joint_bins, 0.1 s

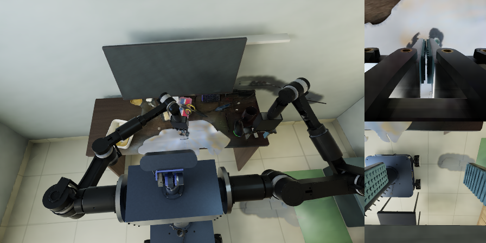R joints 29 3 -114 107 115 33, 278 -423 300, 0 4 -100, -2 -100 -4, 84. L joints 6 110 -35 97 -76 137, 461 -63 71, 13 -13 -98, -21 -97 10, 1. Camera -145 -32 1247, 50 -2 -87, -7 -100 -2

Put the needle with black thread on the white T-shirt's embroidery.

128 128 128 128 128 128 255 130 131 133 130 130 130 7
